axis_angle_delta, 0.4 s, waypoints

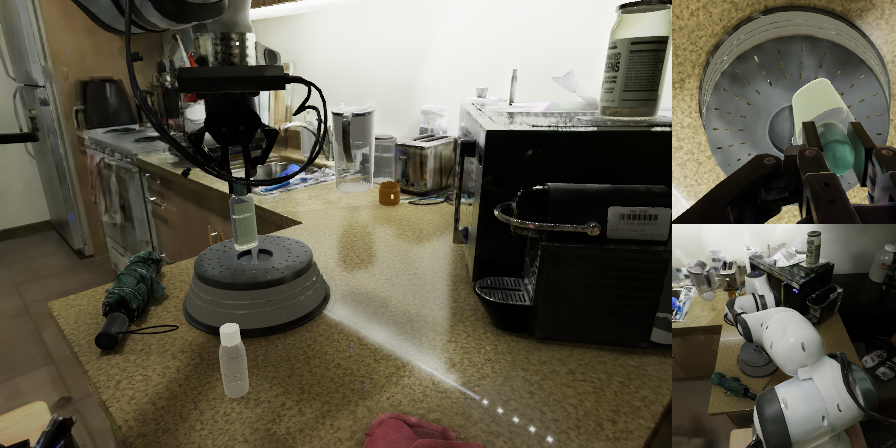R 440 109 229, 0 -1 -100, -86 51 -1, 22. Camera 101 -495 409, 62 70 -34, 74 -67 -2

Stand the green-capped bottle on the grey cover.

position: 2.9 8.0 -0.1; rotation: 0.44 0.05 -0.90 1.9; gripper: 0.0
